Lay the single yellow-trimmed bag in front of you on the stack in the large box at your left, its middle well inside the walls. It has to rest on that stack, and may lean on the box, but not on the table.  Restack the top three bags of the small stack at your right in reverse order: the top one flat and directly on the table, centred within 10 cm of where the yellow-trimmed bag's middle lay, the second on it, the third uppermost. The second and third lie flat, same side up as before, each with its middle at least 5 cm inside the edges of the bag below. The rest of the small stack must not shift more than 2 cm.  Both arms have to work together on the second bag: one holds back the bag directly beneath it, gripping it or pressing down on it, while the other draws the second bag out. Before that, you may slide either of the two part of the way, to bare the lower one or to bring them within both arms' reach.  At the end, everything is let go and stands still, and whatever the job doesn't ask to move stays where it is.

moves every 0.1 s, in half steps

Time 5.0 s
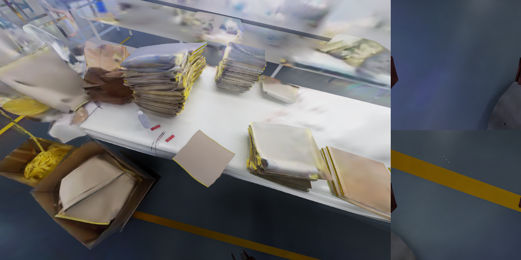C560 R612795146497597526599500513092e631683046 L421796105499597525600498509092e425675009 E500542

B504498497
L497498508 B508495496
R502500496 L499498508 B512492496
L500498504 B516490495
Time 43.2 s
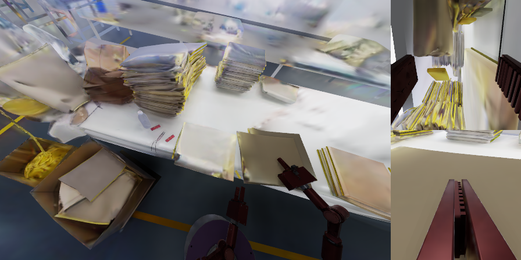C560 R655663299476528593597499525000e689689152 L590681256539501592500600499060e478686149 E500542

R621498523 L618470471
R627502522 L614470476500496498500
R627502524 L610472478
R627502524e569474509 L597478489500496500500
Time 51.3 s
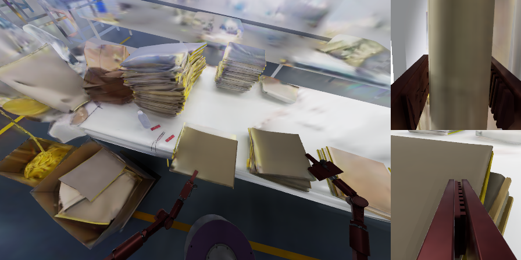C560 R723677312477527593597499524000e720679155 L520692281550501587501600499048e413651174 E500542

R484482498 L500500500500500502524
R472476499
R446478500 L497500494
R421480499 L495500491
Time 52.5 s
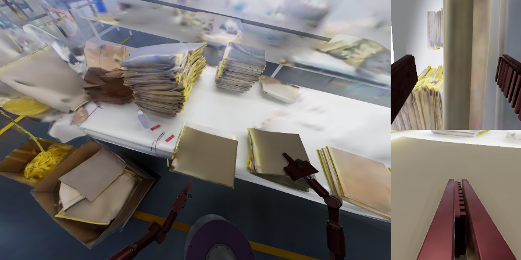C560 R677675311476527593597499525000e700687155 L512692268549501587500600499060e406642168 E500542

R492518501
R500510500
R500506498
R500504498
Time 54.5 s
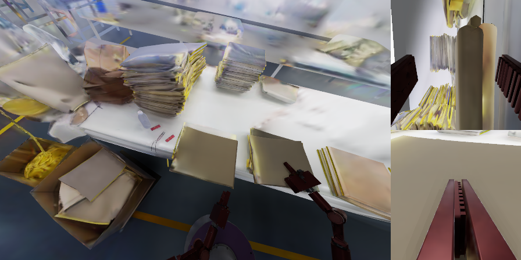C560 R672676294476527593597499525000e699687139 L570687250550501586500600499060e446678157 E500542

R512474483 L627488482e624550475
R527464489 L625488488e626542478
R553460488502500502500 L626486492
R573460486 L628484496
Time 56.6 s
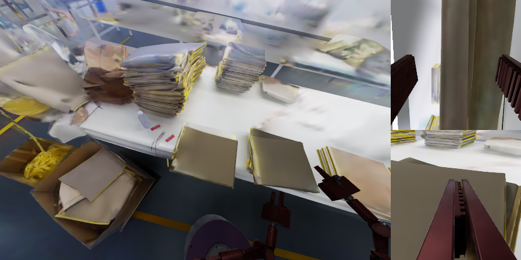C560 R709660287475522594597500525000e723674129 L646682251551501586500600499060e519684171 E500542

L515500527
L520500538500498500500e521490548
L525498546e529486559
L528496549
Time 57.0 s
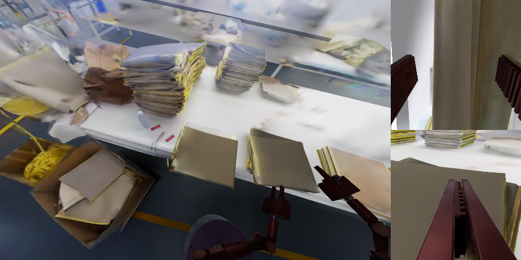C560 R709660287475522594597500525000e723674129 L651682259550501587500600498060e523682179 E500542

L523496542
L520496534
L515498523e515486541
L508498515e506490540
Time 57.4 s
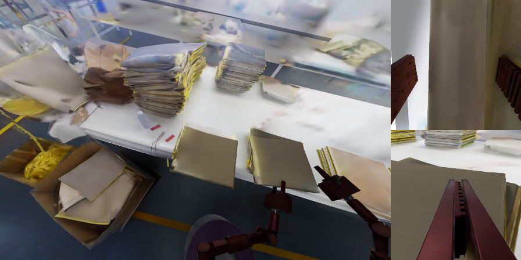C560 R709660287475522594597500525000e723674129 L655682265550501587501600498060e527679186 E500542

L503498508502500502460
L500500502500498502460
L500500500500498500463
L500500500500500500476
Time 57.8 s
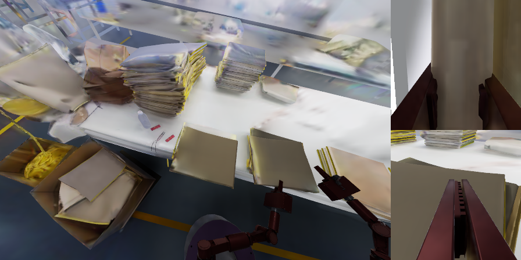C560 R709660287475522594597500525000e723674129 L655681266549501587500600499017e528678187 E500542

L500502500500500500484
L500502500500500500485
L500500500500500500485
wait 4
L498494500
L494488501
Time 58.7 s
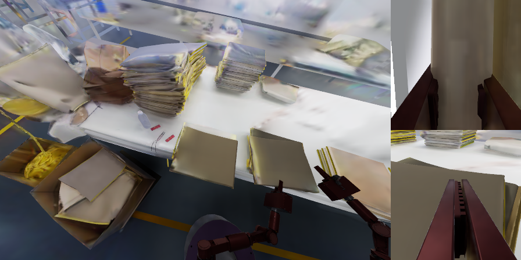C560 R709660287475522594597500525000e723674129 L655681266549501587500600499016e527679188 E500542

L480480502
L468474502e464512520
L440478503e438520525
L420482505
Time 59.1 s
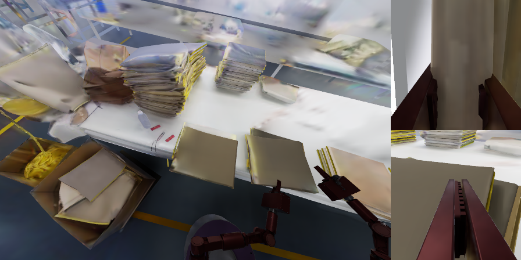C560 R709660287476522594597500525000e723674129 L645676267550501587500600499017e517682190 E500542

L400494505
L386500505
L382504505
L382506505
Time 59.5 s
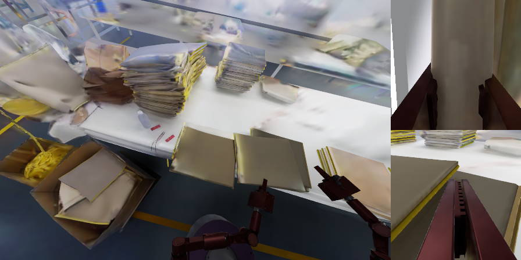C560 R709660287476522594597500525000e723674129 L621675268550501587500600499017e495687188 E500542

L382504505
L382502505
L382504505
L380506505
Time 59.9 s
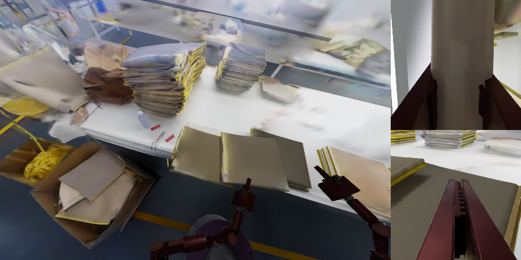C560 R709660287476522594597500525000e723674129 L596675269549501587500600499017e470686185 E500542

L380506505
L382504503
L382502505
L382502505
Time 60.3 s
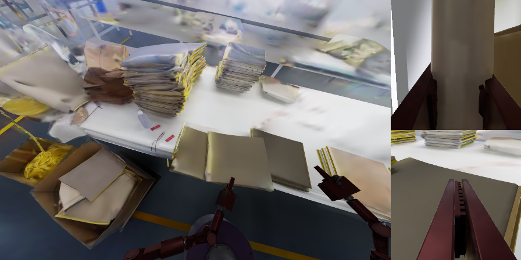C560 R709660287476522594597500525000e723674129 L571675270549501587500600499017e445678181 E500542

L382502505
L382502503e395434463
L382502503e401426461
L382504503
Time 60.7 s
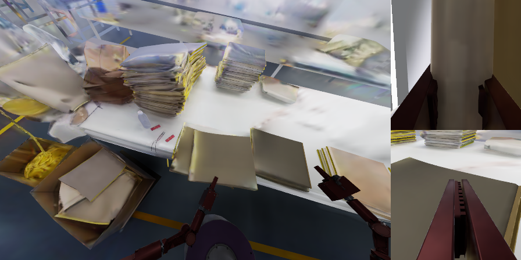C560 R709660287476522594597500525000e723674129 L545676270549501587501600498016e423662175 E500542

L384504503
L384502505
L395510500500506502490
L407520496500510502490e443404490
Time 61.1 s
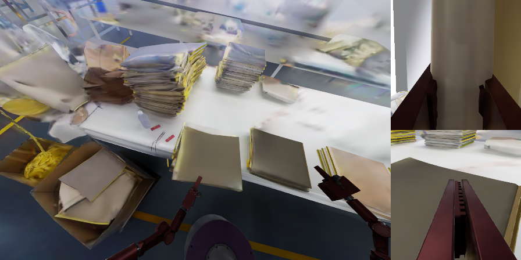C560 R709660287476522594597500525000e723674129 L522677271552501585502600498017e407642173 E500542

L433530495502512504490e465434494
L457538491502512504490
L477534494500508502490
L492526499
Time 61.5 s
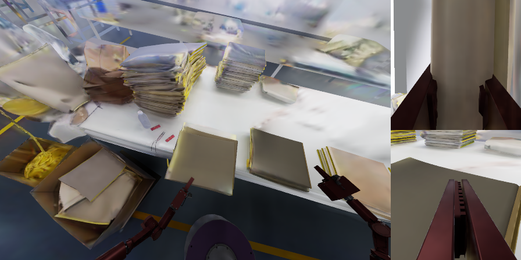C560 R709660287475522594597500525000e723674129 L513684269557501582500600499017e402634173 E500542

L498516500
L500510500
L500506500
hold
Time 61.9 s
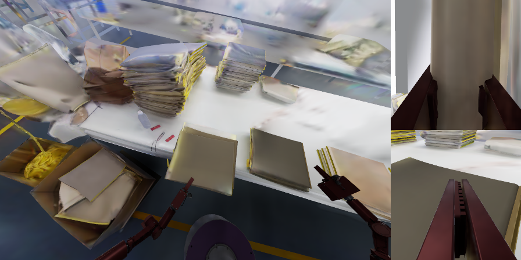C560 R709660287475522594597500525000e723674129 L513685269558500582500600499016e403635173 E500542

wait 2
R501500492502500500540 L500500500500502500540
R502498486502500500540 L500500500500502500540
R507494473500500500540 L500500500502500502528
R510490461500500500540 L500500500500500500505
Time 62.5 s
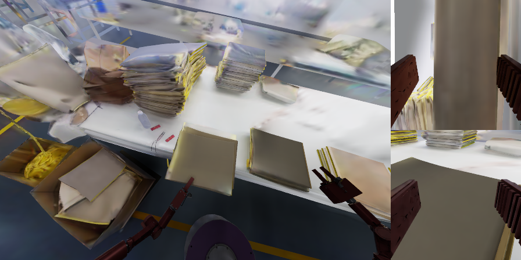C560 R709660282475522594597500526065e723673124 L513686269558501581500600499059e403634173 E500542

R513490448500500500537 L498500496
R516488442500500500517 L497498494
R517488438 L488500481
R515488438 L476502468
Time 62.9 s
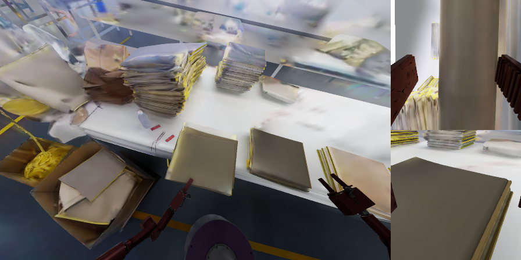C560 R713657270475521595597499526092e722667112 L511686267558500582501600499060e402632173 E500542

R514490446 L465502452
R513492452 L457500440
R507496469 L462502444
R504498481 L464502450
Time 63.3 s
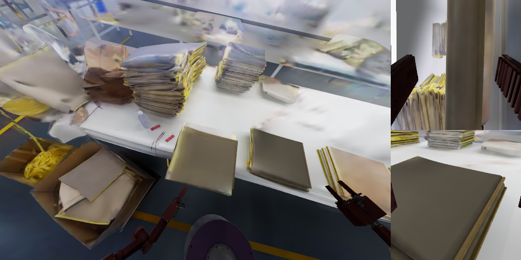C560 R715655261475521595597499525092e720664103 L503686256558500581500600499060e398624170 E500542

R503498492 L476502464
L486502479
L493500491
L498500496
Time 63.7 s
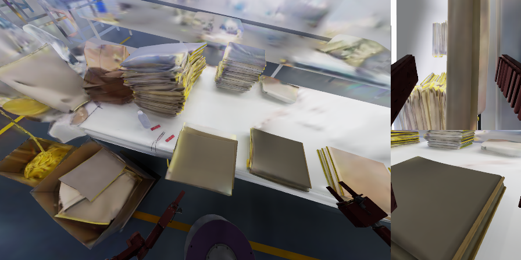C560 R715655261475521595597499525092e720663103 L500686252558501581500600499060e397620170 E500542

hold
hold
hold
hold
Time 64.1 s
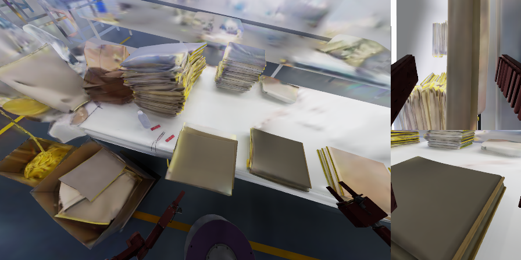C560 R715655261475521595597499525092e720663103 L500686252558501581500600499060e397620170 E500542

hold
hold
hold
hold
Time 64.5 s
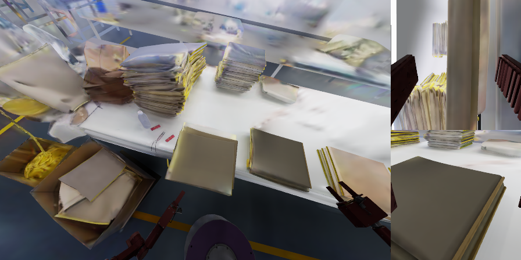C560 R715655261475521595597499525092e720663103 L500686252558501581500600499060e397620170 E500542

hold
hold
hold
hold
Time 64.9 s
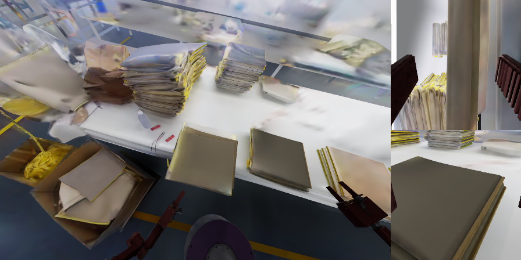C560 R715655261475521595597499525092e720663103 L500686252558501581500600499060e397620170 E500542

done
